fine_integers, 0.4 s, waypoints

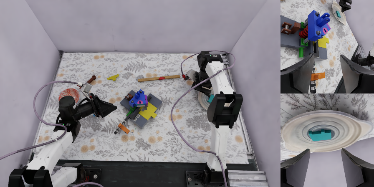R 453 -369 73, -4 -24 -97, 88 -46 8, 60. L 299 153 188, 56 -81 -18, -49 -50 71, 51. Camera -5 10 909, 46 2 -89, 2 -100 0
45304,-36880,7337,25254,15136,-2440,6003,29948,15335,18751,18574,-1435,9849,5095

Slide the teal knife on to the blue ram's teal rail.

44093,-37097,6821,24726,16368,-3556,5924,29946,15335,18747,18584,-1423,9829,5146
